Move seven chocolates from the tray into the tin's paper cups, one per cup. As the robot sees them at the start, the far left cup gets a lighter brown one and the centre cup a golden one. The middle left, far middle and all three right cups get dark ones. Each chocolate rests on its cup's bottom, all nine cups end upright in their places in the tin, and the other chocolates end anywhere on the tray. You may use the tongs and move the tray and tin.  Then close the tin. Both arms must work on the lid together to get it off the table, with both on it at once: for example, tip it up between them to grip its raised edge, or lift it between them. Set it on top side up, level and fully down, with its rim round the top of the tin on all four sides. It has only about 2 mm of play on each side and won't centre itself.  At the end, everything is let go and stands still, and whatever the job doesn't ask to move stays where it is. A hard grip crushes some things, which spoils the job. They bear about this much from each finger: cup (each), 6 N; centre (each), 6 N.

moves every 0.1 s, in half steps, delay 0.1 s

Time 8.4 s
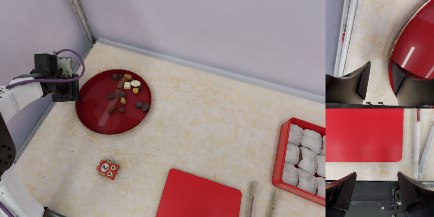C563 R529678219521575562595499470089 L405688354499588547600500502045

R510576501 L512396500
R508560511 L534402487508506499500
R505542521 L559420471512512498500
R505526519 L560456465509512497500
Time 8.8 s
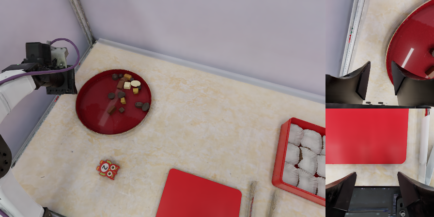C563 R531686220522575562595497469089 L408673355500585553600500500045

R509520524500498502500 L569480458509516497500
R514516530500494500500 L570488466513516496500
R516514527 L559496472513512496500
R517514537498492500500 L568482478519514495500
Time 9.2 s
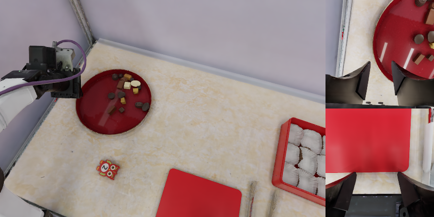C563 R532687225522575562595498468089 L418670347505583555600500492045

R516514543498488500500 L573470485527516494500
R514516539496490499500 L563476487523514495500
R513516545496486499500 L571472484523516495500
R507516550496484499500 L573470487525516494500
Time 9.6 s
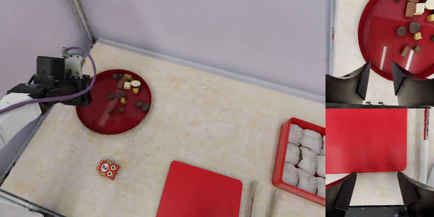C563 R535686232522575562595497470089 L427666343511577562599500483045

R506516543498484500500 L561480487521512495500
R507516550498484500500 L567478482523514495500
R504516553498482502500 L571472484525514494500
R501516545497484504500 L556482488521510495500
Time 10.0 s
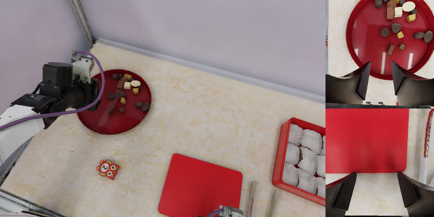C563 R537687239520575562596496474089 L438662339519571568597499474045

R502512555499486504500 L537486497515506496500
R494506566501482504500 L510492512510498498500
R498502581503480507500 L500502512506496499500
R503498589503478507500 L499506510
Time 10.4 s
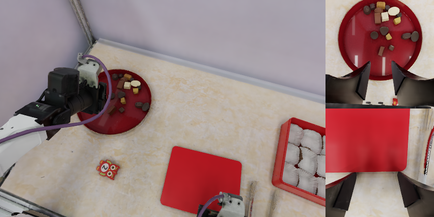C563 R540688247519577561597495477089 L443660338523567571595500470045

R509498586505470507500 L499506508
R511498585505462507500 L499506506
R516498583505458507500 L499504504
R516496583505454505500 L500506502
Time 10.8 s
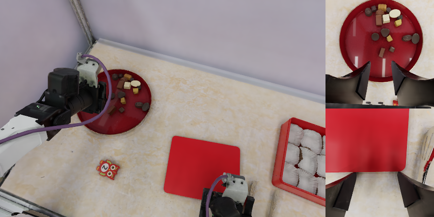C563 R545688257513578562599496484089 L443660338522566572596500471045

R516496583505452505500 L500506500
R514496583505450505500 L500506500
R513496585507448505500 L500506498
R513494585507448505500 L500508498
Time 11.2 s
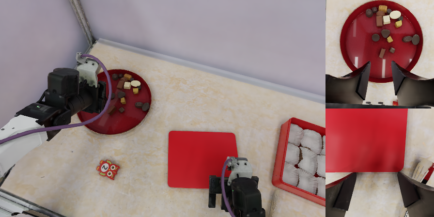C563 R550689268502579561600497500089 L443660339522565573596500472045

R511494587507448505500 L500506498
R509494586507450505500 L500506500
R505494586507450505500 L500506500
R502494583507450505500 L500504500
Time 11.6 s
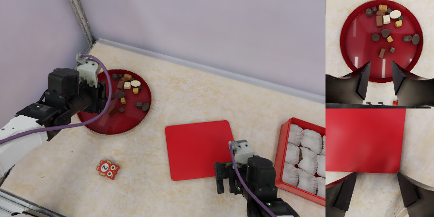C563 R556689283489579560598497521089 L443660339522565572596500472045

R498494583507452507500
R496494582505452507500
R494494582505452509500
R490494579505452509500
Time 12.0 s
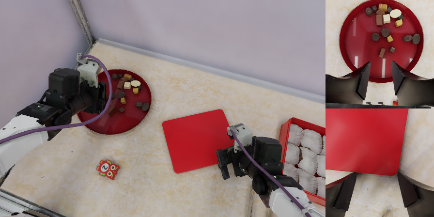C563 R558688297478579557592497540089 L443660339522566572596500472045

R486494577505454509500
R483496574503454509500
R477496573502454510500
R477498573502454510500
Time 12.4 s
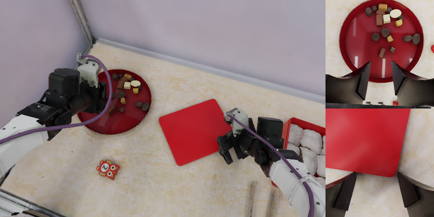C563 R558688311467579552583497556089 L443660339522566572596500472045

R474500563500458510500
R474502551499462510500
R472502538498466512500
R475504518498474512500
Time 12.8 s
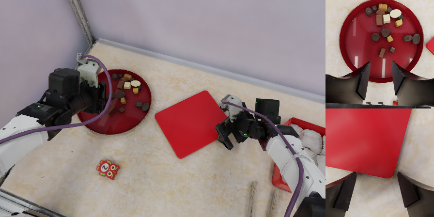C563 R558687321460579547574496568089 L443660339522566572596500472045

R476504515498478512500
R478504513498482512500
R479500521502482512500
R479500519502484512500
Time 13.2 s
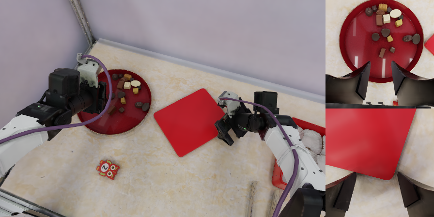C563 R557688325457579542567498574089 L443660339522566572596500472045

R478500515500484512500
R477500517502484514500
R477500519502484514500
R476502513502486514500
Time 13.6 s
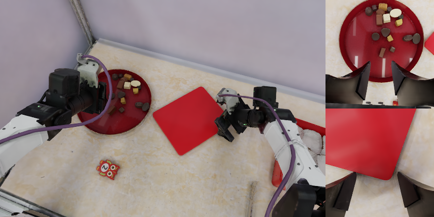C563 R556688328454579540564498577089 L443661338522566572596500472045

R476502509500490512500
R477502503500492512500
R479500503502494512500
R479500503504494513500
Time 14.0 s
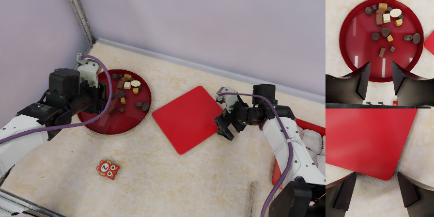C563 R556688328453580538562499578089 L443661338522566572596500472045

R479500505504494513500
R479500505504494513500
R481500505504494511500
R485502504503496509500
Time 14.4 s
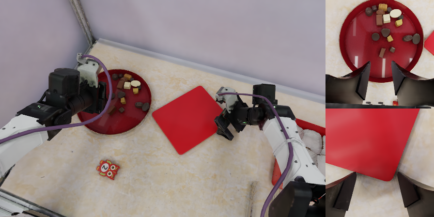C563 R555687329451578538561500579089 L443660339522566572596500472045

R490504502501496506500
R494506501
R498506500
hold
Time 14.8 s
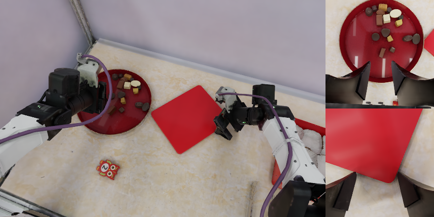C563 R553688329447576538560502580089 L443660339522566572596500472045

R504496501
R504496501
R504496503
R502496502
R502496500
R502498498
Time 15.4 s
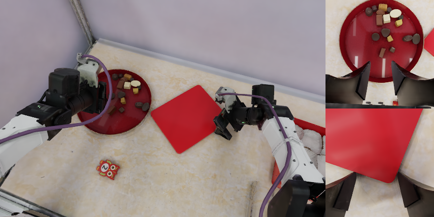C563 R553688329447576538560501580089 L443660339522566572596500472045

hold
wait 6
R509482493 L535506507494510497540
R518466487 L571512515489520492540
R517444484502510500500 L610520523486530488532
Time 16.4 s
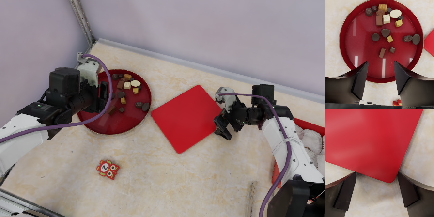C563 R553688329447576537559502580089 L444660340522566572596500471070

R513422482501518504500 L635528516480540483500
R502420484503534509500 L644530512479542481500
R496426489504546511500 L646526512477542478500
R490446497506556513500 L646524510477542478500
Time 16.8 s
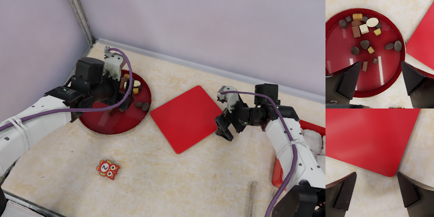C563 R553681325449576540566505575089 L465665346540570560588491453088

R489462504508562515500 L646524508475544478500
R482470511510564516500 L645526504473544478500
R478468515510564516500 L644526499473546480500
R479460521514566514500 L642526495473546480500
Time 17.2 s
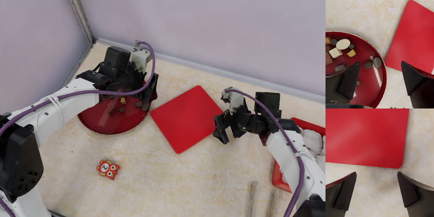C563 R551682321457575550583511555089 L488668352556570545576478438088

R483454522516568515500 L643526493471548479500
R485452520516568517500 L633526488472546482500
R487452518516568517500 L622526484472546484500
R489454519516568517500 L575524469477534490500
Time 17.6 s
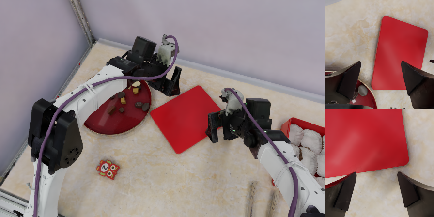C563 R546680320469573561594515531089 L510671358570566527560466428088

R490458513516570517500 L538516461481524495500
R488458510516570517500 L505512454482516501500
R489458508516570517500 L501498470490512499500
R490456511516570517500 L503496478494510497500
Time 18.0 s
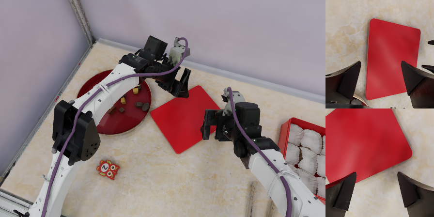C563 R542679319483572568598519504089 L514673355572567518555461426088

R495456509516572517500 L503504480494508497500
R497460506516572517500 L501504482494506499500
R498462502516572517500 L500506486496504499500
R496464499516572517500 L500504490
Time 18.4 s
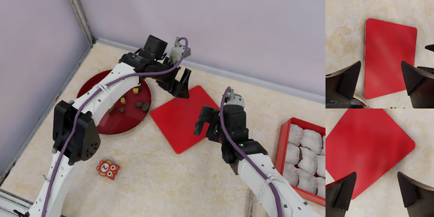C563 R538677318499570571594524478089 L514673353574566515552459425088

R498462498514572516500 L499502494
R499464494514572516500 L502492500
R501464494512574516500 L504486503
R502458498514572516500 L503484505
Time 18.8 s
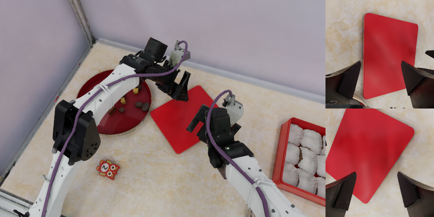C563 R534677316514571569583530453089 L514675352573567513552458426088

R504454503514570514500 L503484505
R510466503513554510500 L503484505
R518482501510538503500 L503486505
R522496499506526499500 L503486505
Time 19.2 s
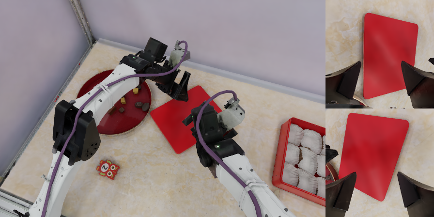C563 R531672316525569568569537437089 L514675352573567513552458426088

R522498501505518497500 L503486505
R518498503507514497500 L503486505
R516496504507512497500 L501486504
R514496504507510497500 L501486504
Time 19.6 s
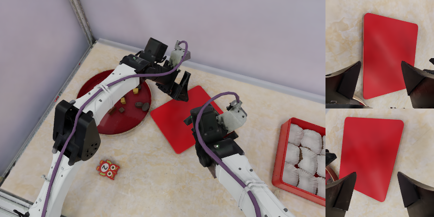C563 R532672316529569567565537434089 L514675352573567513552458426088

R508498503504506499500 L501488504
R504500503 L501490504
L500494502
hold
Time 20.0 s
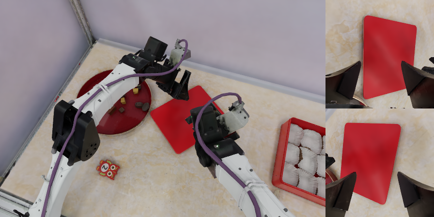C563 R534671316531567567564538433089 L514673352574566514552459425088

R498504500
R498506498
R501506496
R501506496
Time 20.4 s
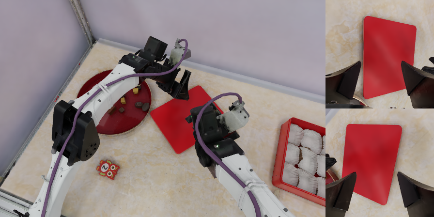C563 R534671317531567568563538433089 L514673353574566514551459425088

R501506496
R499504496
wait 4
R496520501500500500500 L500522498498502502500
R493536505500502500500 L499538494498504502500
R493538505 L499540494
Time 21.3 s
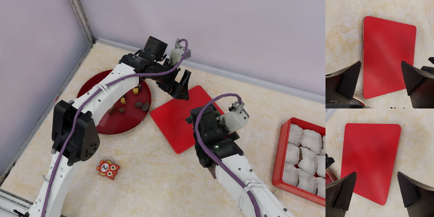C563 R534672316531567567564538433089 L515673353574566514551459425088

R491542509 L500550490
R491536509 L503544492
R490528511 L505538495502506498500
R492526511 L507530495502506498500
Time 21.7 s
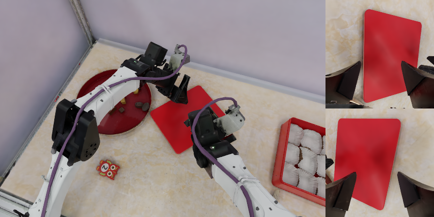C563 R533679317531568566564537432089 L514680351573567513552458426088

R495524509 L507526495504506499500
R495522509 L507524495
R495516507 L505522493
R495514507 L505518495
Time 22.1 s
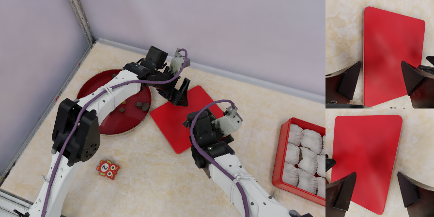C563 R532682317531568567564537433089 L515683351573567512551458425088

R495512505 L505516497
R495514505 L503518496
R495516503 L501520496
R497514504 L501518494
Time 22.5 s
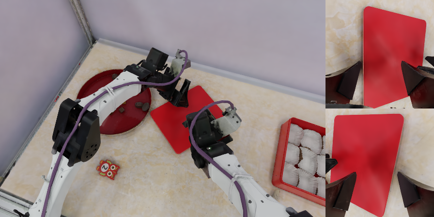C563 R532683318531567567564537433089 L515684351574567513551459424088

R497510504 L501516496
R497506504 L501512496
R497504504 L501512496
R497504504 L501512496
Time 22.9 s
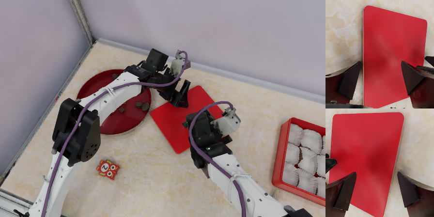C563 R532684318531567567564537433089 L515684351574566513550459424088

R497504504 L501512496
R498504502 L501512494
L501512494
R502496502 L499512496
L499508496
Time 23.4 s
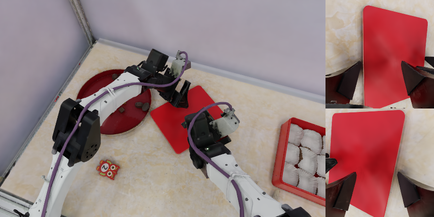C563 R531685318531567567563538432089 L515685350574567513550460423088

L498506498
L498506498
L500506498
L500506498
L500504498
L500506498
L498506500
L498506500
